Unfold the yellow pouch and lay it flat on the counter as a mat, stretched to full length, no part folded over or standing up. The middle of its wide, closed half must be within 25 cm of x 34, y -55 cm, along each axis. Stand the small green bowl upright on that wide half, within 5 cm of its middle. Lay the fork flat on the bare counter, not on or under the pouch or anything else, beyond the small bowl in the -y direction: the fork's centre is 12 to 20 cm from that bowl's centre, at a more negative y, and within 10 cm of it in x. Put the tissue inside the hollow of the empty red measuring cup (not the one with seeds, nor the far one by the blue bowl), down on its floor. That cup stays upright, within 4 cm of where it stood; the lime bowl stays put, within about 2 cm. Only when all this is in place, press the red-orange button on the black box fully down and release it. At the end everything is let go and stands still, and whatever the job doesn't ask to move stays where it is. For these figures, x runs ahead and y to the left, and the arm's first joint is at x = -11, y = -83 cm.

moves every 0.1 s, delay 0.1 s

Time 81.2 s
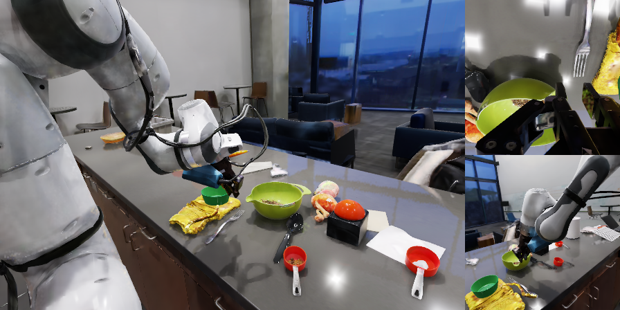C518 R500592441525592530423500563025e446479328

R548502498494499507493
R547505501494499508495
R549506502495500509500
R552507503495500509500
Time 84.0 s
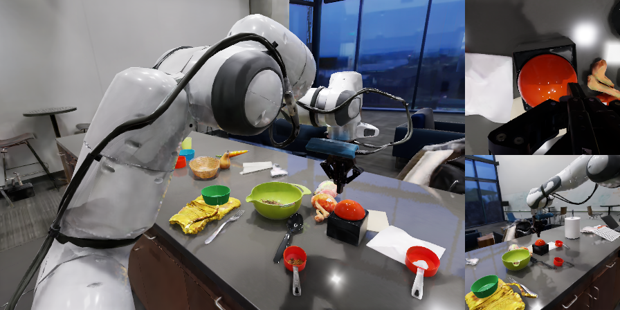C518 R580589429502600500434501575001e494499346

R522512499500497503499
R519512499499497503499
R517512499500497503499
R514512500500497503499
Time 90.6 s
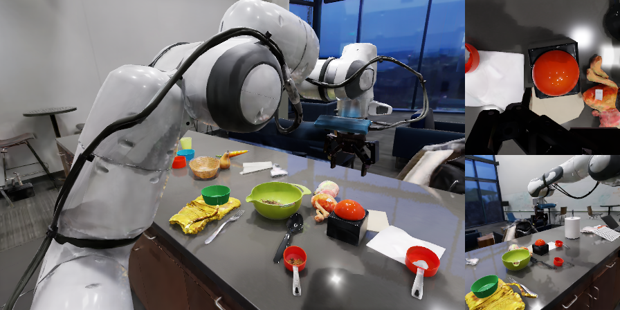C518 R581573425499600500433499574088e493498344

R505500502
R504500503
R503500502
R501500502
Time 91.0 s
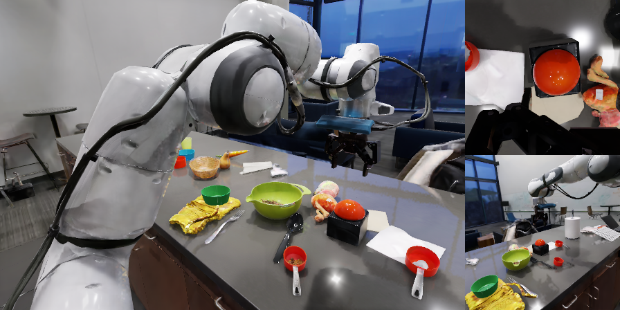C518 R583573425498600501432498574088e494498344

hold
hold
hold
hold
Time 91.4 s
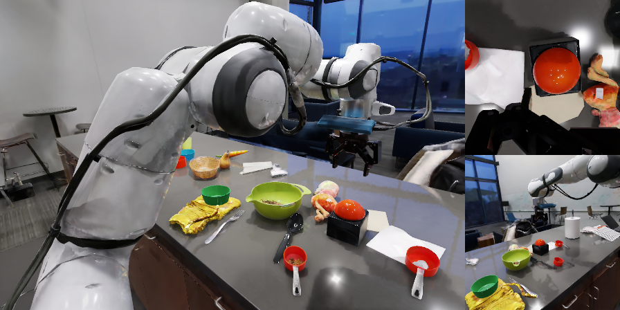C518 R583573425498600501432498574088e495499344

hold
hold
hold
hold
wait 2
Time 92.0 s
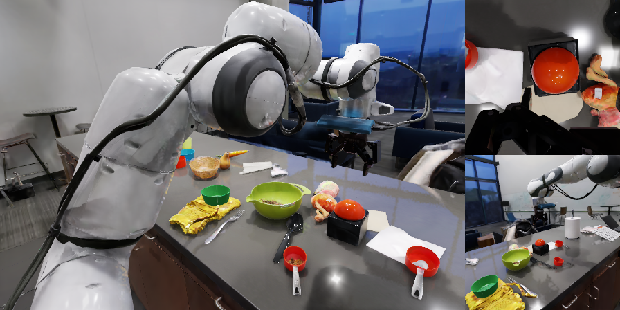C518 R583573425498600501432498573088e494499345

hold
hold
hold
hold
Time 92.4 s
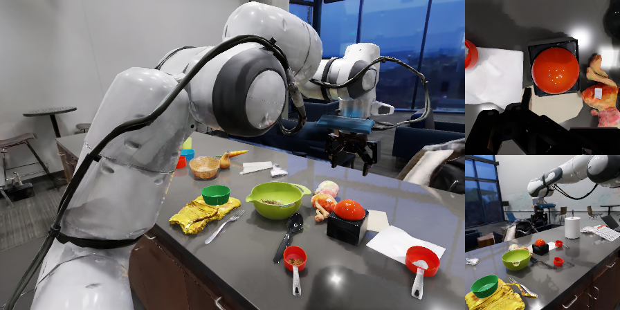C518 R583573425498600501432498573088e494499345

hold
hold
hold
hold
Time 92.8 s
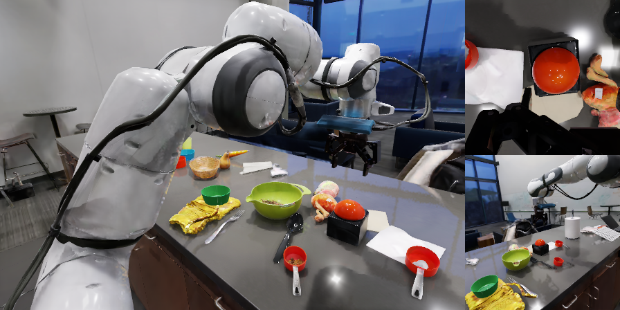C518 R583573425498600501432498573088e494499345

hold
hold
hold
hold
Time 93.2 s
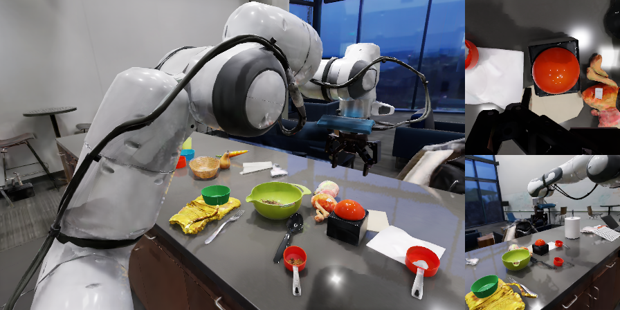C518 R583573425498600501432498573088e494499345

done
